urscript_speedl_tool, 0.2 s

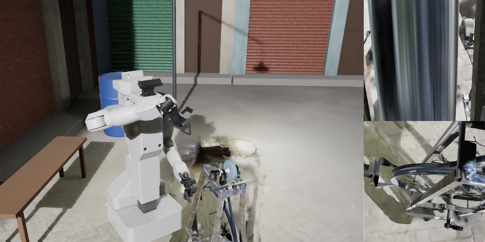R 18 677 1690, 49 83 27, 48 0 -88, 89. L 95 1276 1895, 35 28 -90, -93 0 -36, 83. Base. Head 0 41. Camera 1840, 0 34 94, 100 0 0

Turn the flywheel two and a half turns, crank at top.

speedl(in_tool([0.000, 0.000, 0.000, 0.00, 0.00, 0.00]), a=5) # right
rq_move(0) # right
speedl(in_tool([-0.148, -0.005, -0.007, 0.01, 0.52, 0.03]), a=5) # left
rq_move(18) # left
set_base([0.000, 0.000, 0.00])
set_head([0.00, 0.00])
